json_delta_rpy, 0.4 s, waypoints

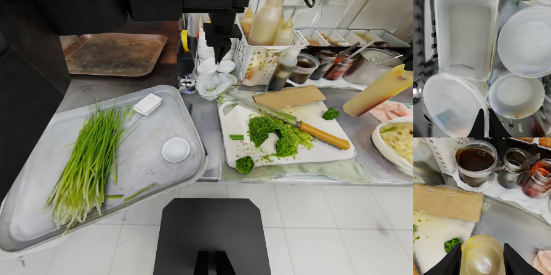R 492 -417 182, 67 32 -67, 41 -91 -2, 39. L 665 -7 90, 6 9 -99, 15 -99 -8, 4. Base. Camera 218 27 340, 50 0 -86, 0 -100 0

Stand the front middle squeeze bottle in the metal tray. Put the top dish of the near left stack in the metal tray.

{"right": {"position": {"x": -10.2, "y": 40.0, "z": 10.0}, "rotation": {"roll": 0.5, "pitch": -2.6, "yaw": -0.1}, "grip": 0.21}, "left": {"position": {"x": -20.0, "y": 9.9, "z": 30.0}, "rotation": {"roll": 0.5, "pitch": 0.1, "yaw": -0.5}, "grip": 0.00}, "base": {"forward": -0.1, "left": 0.0, "turn_left": 0.0}}
